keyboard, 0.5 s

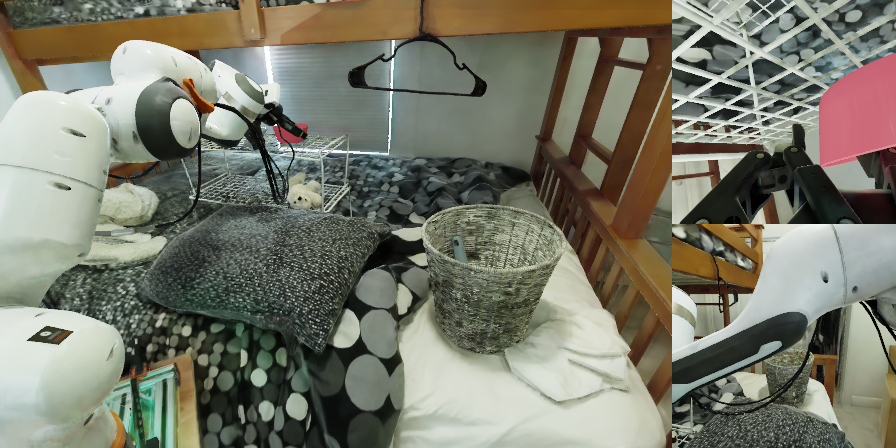R -133 266 1105, 57 62 54, -52 -24 82, 42. Camera 623, -3 49 87, 100 5 0

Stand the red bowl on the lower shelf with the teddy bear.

> w1 x4
